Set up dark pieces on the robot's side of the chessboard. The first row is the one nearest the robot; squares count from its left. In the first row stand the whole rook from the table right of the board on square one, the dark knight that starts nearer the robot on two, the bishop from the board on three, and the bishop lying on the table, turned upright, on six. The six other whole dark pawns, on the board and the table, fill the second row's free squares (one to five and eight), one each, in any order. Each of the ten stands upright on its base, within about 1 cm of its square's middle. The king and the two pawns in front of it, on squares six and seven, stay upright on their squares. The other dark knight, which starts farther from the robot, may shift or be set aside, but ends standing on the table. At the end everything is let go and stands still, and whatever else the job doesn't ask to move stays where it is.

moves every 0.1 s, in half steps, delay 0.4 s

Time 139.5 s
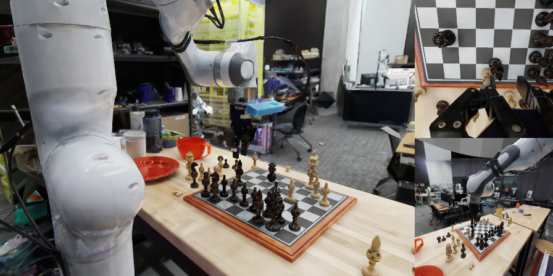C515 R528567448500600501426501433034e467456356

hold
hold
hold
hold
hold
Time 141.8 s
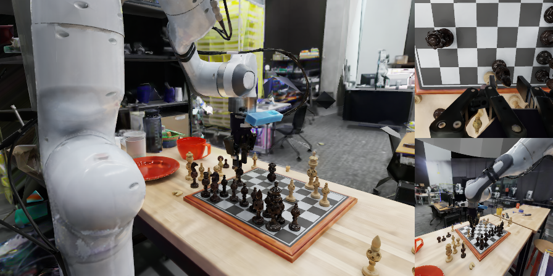C515 R528576450498600499425498434028e472458360

R498506498
R498504498
hold
hold
R498496498
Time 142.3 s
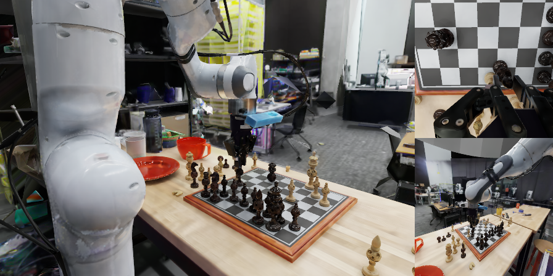C515 R528577450499600499425499434023e472458360

R498496498500500500477
R498496498500500500477
R498496498500500500479
R498498498500500500486
R498498498500500500486
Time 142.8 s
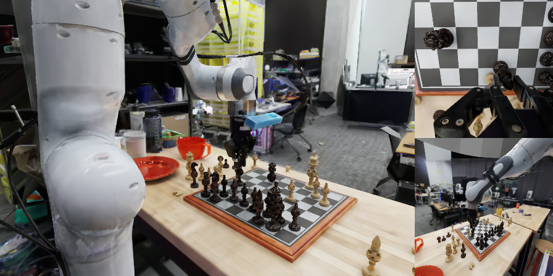C515 R528577450500600500425500434018e472458360

R500500498500502500486
hold
hold
hold
hold
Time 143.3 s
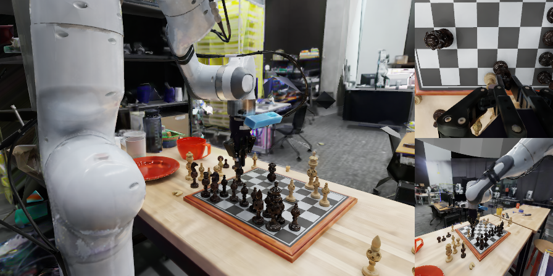C515 R528577449500600500424500435014e471458360

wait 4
R500484502
R500468502
R498428500
R496396497
R491362492
R488342488
R480338474501496506490
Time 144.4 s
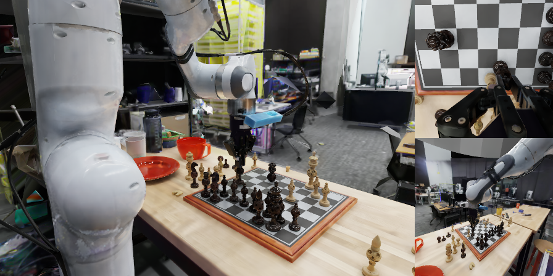C515 R529574449501600500424501435014e469457358

R474340463501494506490
R463364436501494506490
R452384414501494506490
R446428405501494506490
R445466401501494506490
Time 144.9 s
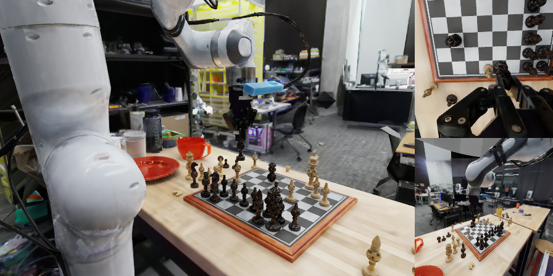C515 R527548446503600500423502437014e459455350

R443496400499492506490
R454508427499492506490
R455522431501494504490
R455534433501494504490
R459538436501494504490
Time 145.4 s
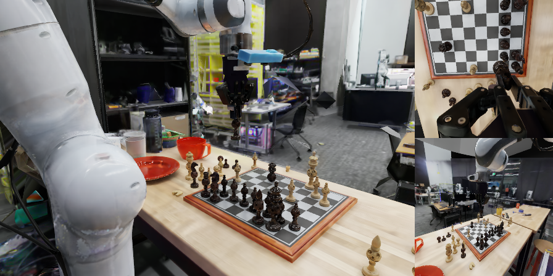C515 R520533429502600500423502437014e444455338

R469556456503494505490
R480574478504494503490
R489574494504494503490
R492582501504494503490
R495588505504494503490
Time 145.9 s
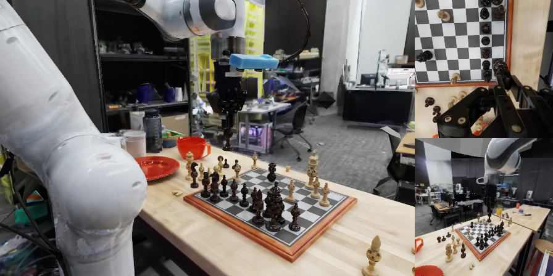C515 R514540417501600498422500437014e436456331

R494568509503494505490
R496570509503494505490
R496572511503494505490
R498578514501494504490
R496576511501494504490
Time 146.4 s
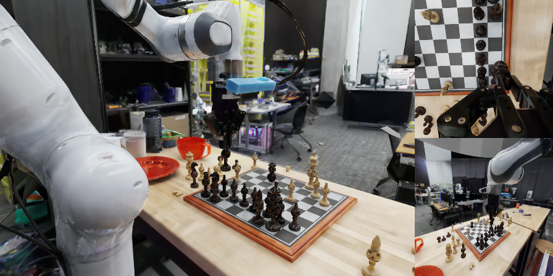C515 R513554415502600499422501437014e436457330

R496558513501494504490
R496548513501494504490
R498540514502494502490
R498536514502494502490
R496528511502494502490
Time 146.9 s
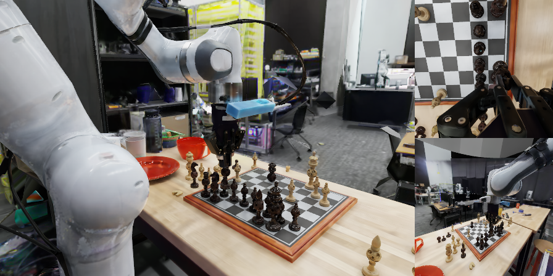C515 R513565415501600499423501437014e439456332

R496524511501494504490
R496522511502494502490
R498524512502494502490
R498524512502496502490
R498524512501496504490
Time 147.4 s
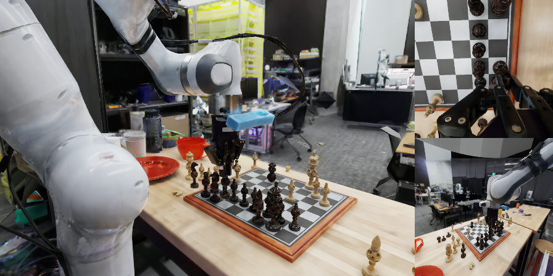C515 R513571415501600499423501436014e442455335

R498524512
R498520512
R498514512
R496510511
R498506512
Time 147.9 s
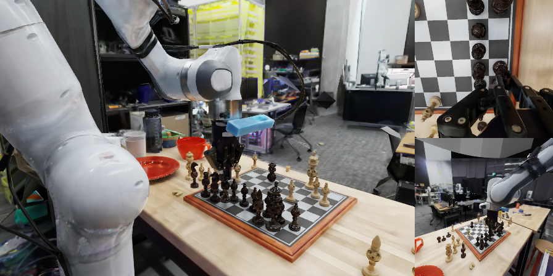C515 R513574415501600500423501436014e443455336

R498506512
R498506512
R498506510
R501504508
R503500505
R506498503
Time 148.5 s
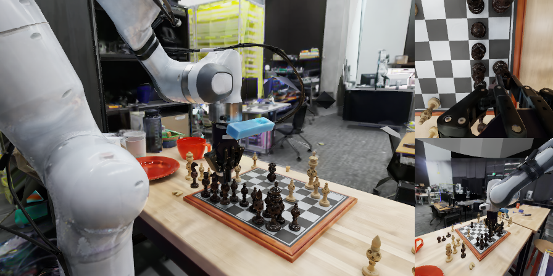C515 R513575416501600500423500436014e444454337

R506496501
R506496501
R502496500
hold
hold
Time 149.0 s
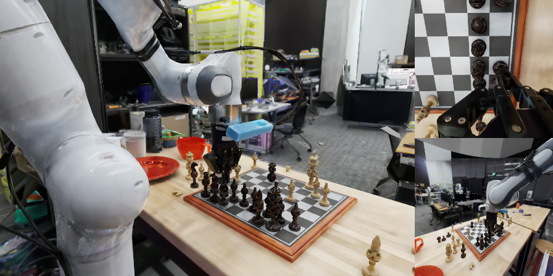C515 R513576417500600500424500435014e445454338

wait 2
R499502494
R500504490
R497506491
R497508491
R497508491500500500514
R497506493500500500511
R497504493500498500511
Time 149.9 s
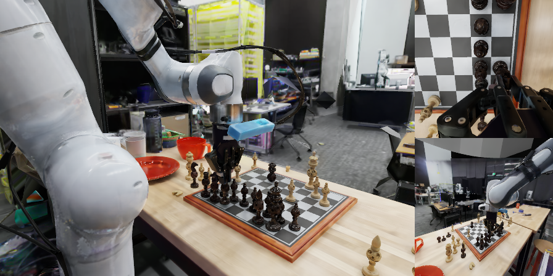C515 R513576417500600501424500435014e445454338

R497504493500498500505
R497504493
R497504493
R499504494
R499502496
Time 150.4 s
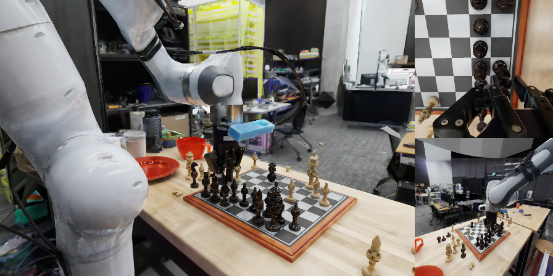C515 R513576417500600500424500435025e445454338

hold
hold
hold
R502488500
R500476500
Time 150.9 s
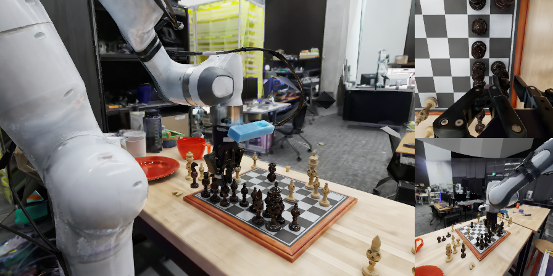C515 R513577416499600500425499434025e445454338

R500450500
R498428500
R496406501
R495396503
R493404505
R493416505
R493438503
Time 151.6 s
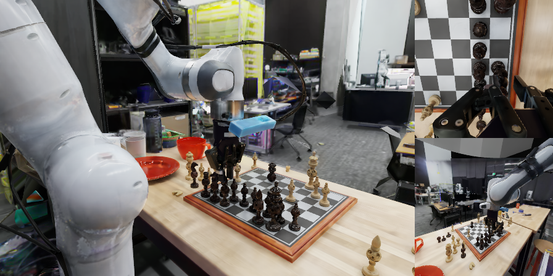C515 R514568416500600501424501435025e441455334

R493454503
R495472503
R495482503
R495488503
R495490503
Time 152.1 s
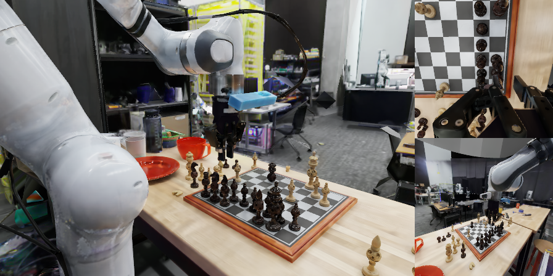C515 R514557416501600502424502435025e436456330

R495490503
R497490504
R500494502
hold
hold
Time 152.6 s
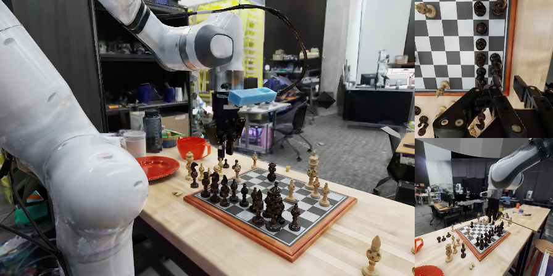C515 R513555416500600501425501434025e436457330

R504504499
R504504499
hold
hold
hold
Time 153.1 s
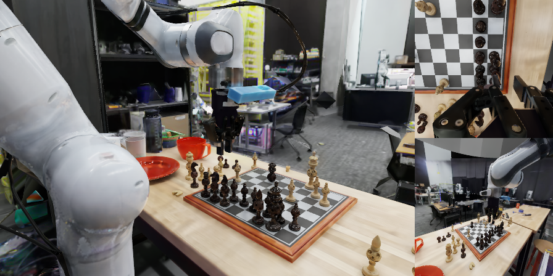C515 R513554416499600501425500434025e436456330

hold
hold
hold
hold
hold
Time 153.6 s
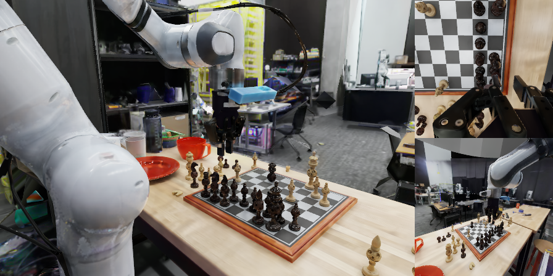C515 R513555416499600500425500434025e437456330

hold
hold
hold
hold
hold
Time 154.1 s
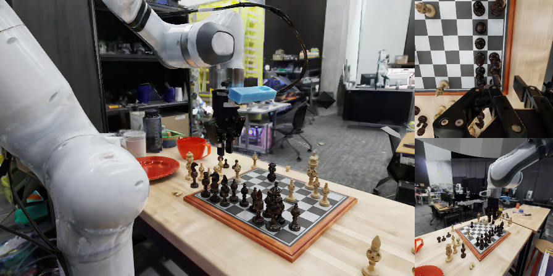C515 R513555416499600500425500434025e437456330

hold
hold
hold
hold
hold
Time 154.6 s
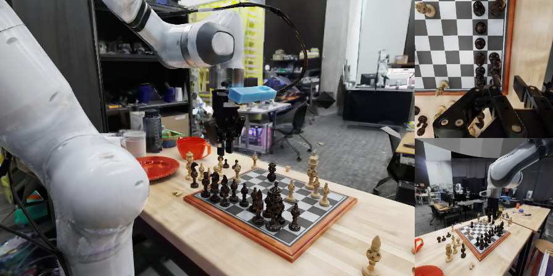C515 R513555416499600500425500434025e437456330

done
